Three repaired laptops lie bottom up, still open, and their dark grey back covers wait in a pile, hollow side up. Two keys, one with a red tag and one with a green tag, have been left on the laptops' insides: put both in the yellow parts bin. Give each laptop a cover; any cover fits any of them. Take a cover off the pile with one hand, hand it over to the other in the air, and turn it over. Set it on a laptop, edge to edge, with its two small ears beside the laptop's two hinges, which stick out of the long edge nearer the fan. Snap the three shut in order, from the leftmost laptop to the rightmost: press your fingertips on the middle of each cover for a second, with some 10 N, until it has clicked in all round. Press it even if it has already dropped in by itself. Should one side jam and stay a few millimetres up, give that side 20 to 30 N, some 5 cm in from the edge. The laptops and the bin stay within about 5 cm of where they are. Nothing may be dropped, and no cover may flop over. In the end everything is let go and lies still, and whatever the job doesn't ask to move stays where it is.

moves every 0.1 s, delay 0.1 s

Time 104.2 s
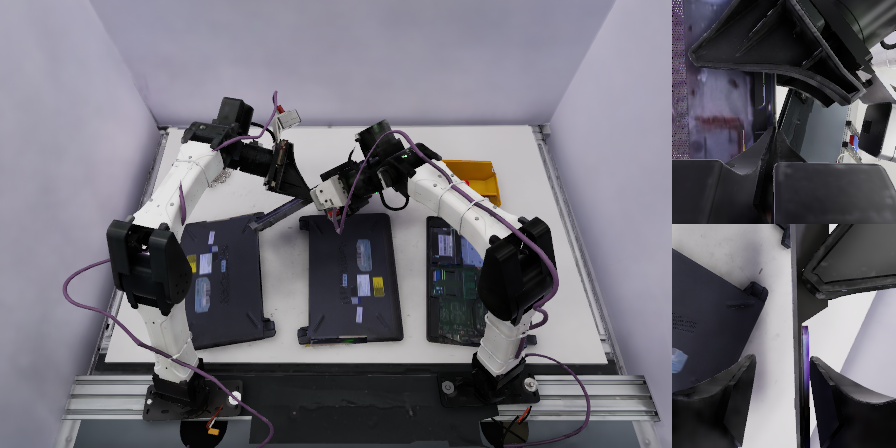C558 R488688385426566513460441570046 L482675375592538493529420447002

R500496504 L499505502
R500496504 L499505503
R500496504 L499504504
R500496504 L499504504
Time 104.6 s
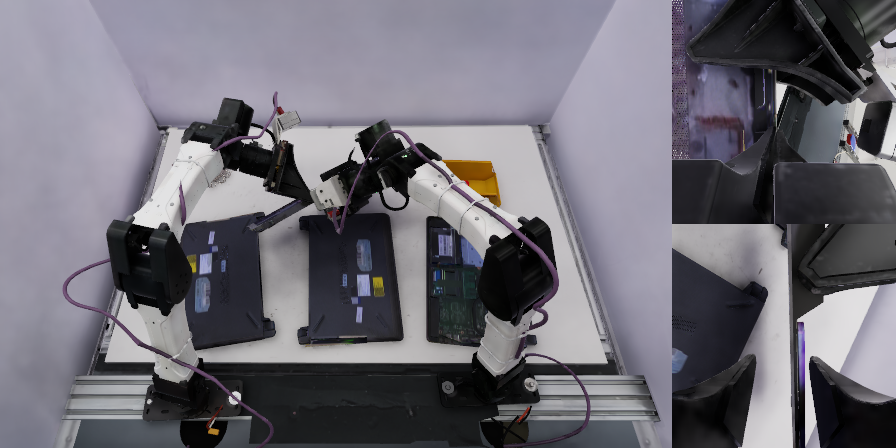C558 R488688385426566513460441570046 L481675375592538493529419448002

R500497504 L499504504
R500497503 L499504504
R501497503 L499503503
R500498502 L500502503
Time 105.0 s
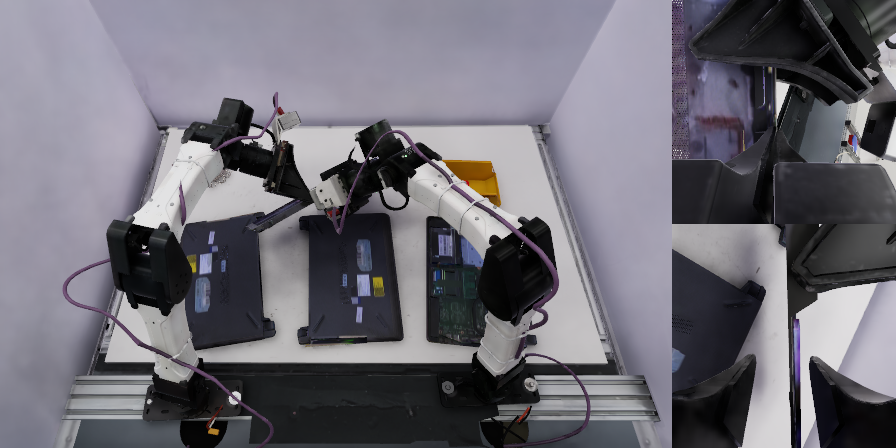C558 R488687386426566514460440570046 L481675375592539494531420448002

L500501502
hold
hold
hold
hold
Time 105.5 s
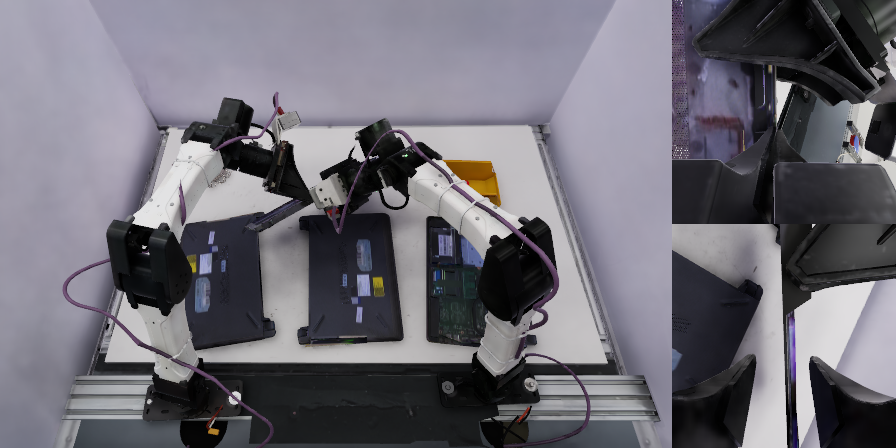C558 R488687386426566514460440569046 L481675376592540494531421448002

hold
hold
hold
hold
hold
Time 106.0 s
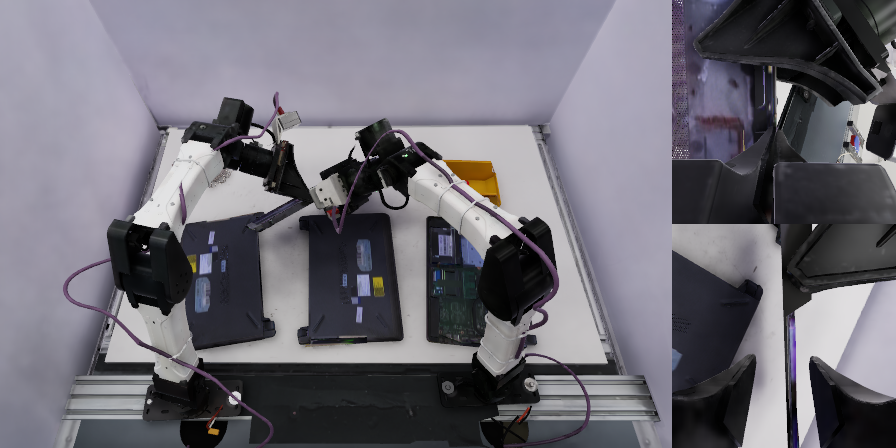C558 R488687386426566514460440569046 L481676376591540494531421448002

hold
hold
R500500500500500500460
R500500500500500500460
R500500500500500500467
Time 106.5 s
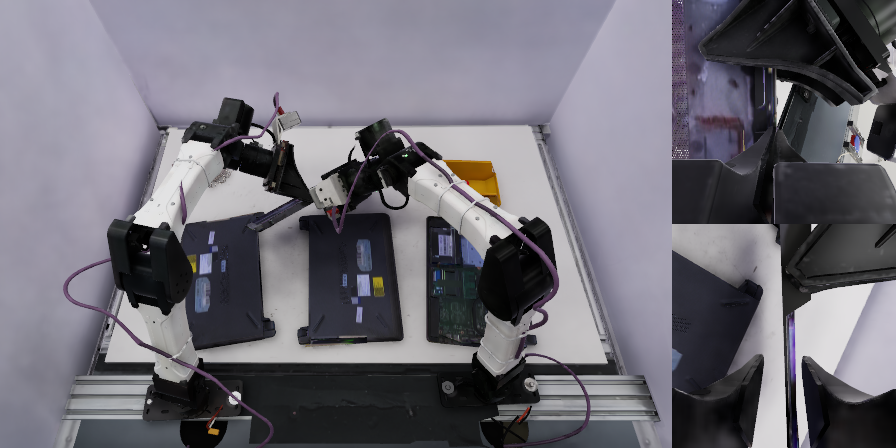C558 R488687387426565515461440569004 L481676376591540494531421448002

hold
R501502499
R501502499
R501502499
R501502498
R501502498
R501502498
R501502498
R501502499
R501502498
R501502499
R501502498
R501502498
R500502498
R501502499
R501502499
R501502499
R500502498
R500502498 L500500500500500500534
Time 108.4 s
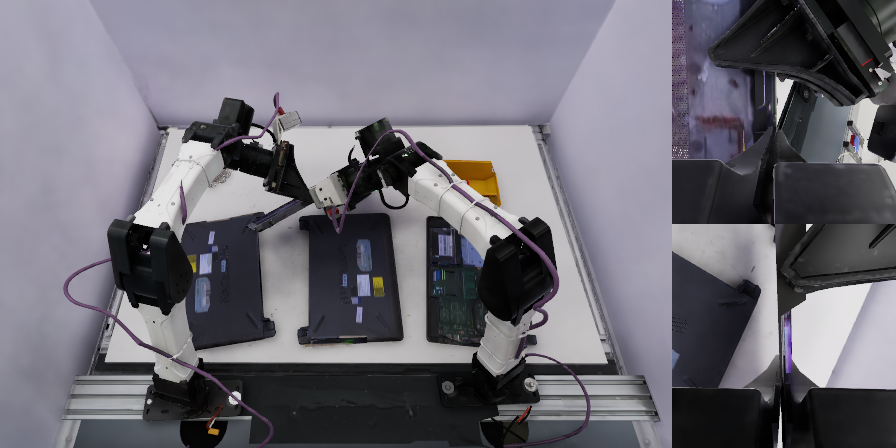C558 R488686387426565515460439569002 L481676376591540494531421448002

R501502499 L500500500500500500534
L500500500500500500529
R498495504
R497494503
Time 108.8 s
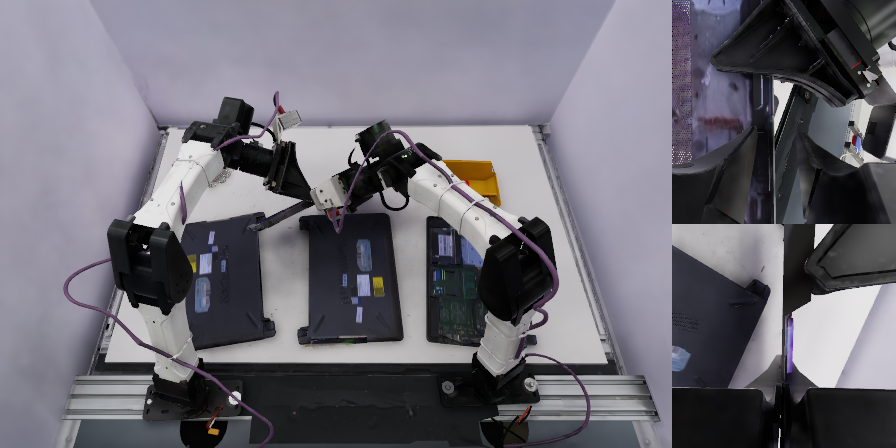C558 R489688385427567513460442571002 L481676376592540494531421447036

R497494504
R497494504
R498494504 L496498500
R497494503 L492496502
R497495503 L482489505
R498495502 L473486509
R499496502 L459482516498494498500
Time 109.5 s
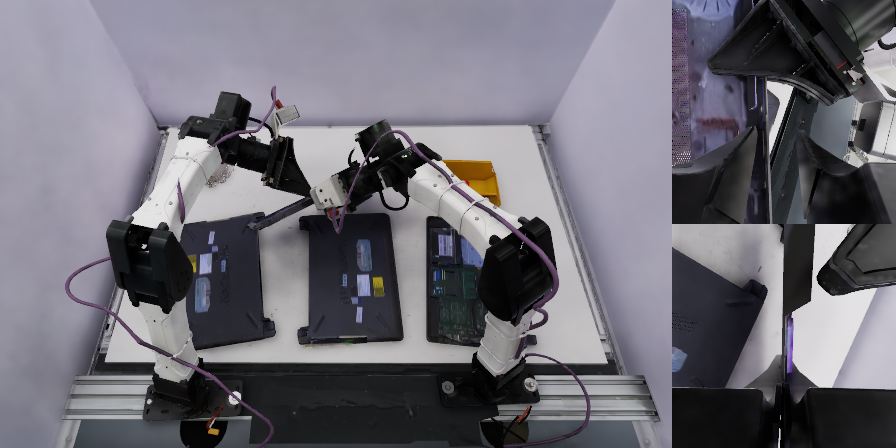C558 R488688386426566514460441570002 L479671379592539496530424443036

R499497501 L451478517499489496500
R503495500499502501499 L447474519502484493500
R506493500497503501499 L448467522506481491500
R514488498493507502499 L457463520509482490500
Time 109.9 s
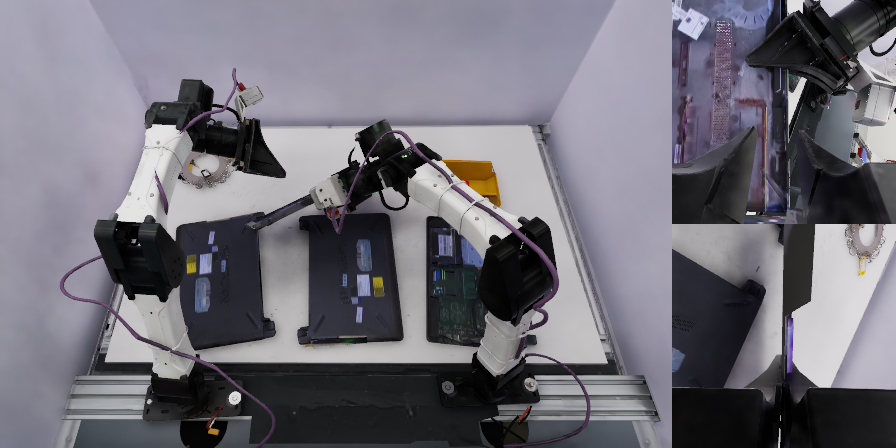C558 R488688386426566514461441570002 L463666388593534510534423445036

R520483495489511503499 L465461516510484490500
R533476491482517504499 L477468512508488492500
R541471486477521505499 L484478511505491494500
R549468480471526507499 L491489507502495496500
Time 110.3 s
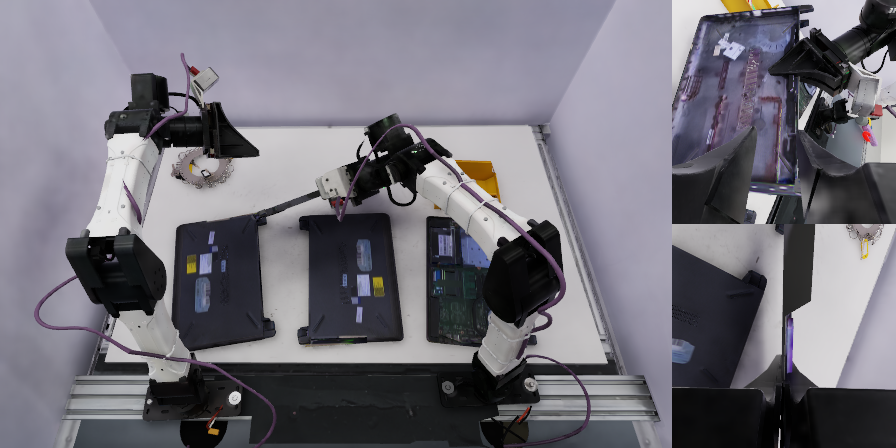C558 R498681387427565520476448582002 L454656393593524527536427442036

R554469475466529509499 L494495504500497498500
R556474470462530511499 L496498500499497499500
R555479468460531512499 L496499499498498499500
R553486467459530514499 L496500498498498499500
